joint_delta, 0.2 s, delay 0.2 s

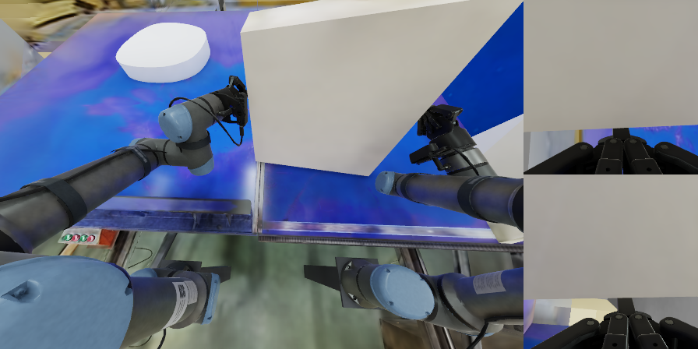R joints -101 -103 -136 71 118 -98, 488 -486 394, 95 24 18, -23 17 96, 0. L joints -92 -95 -120 14 65 90, 591 52 376, 80 -50 -33, -35 5 -93, 0. Camera 70 1 749, 47 2 -88, -1 -100 -3

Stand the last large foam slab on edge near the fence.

R475540491430517500500 L479491513501505500501
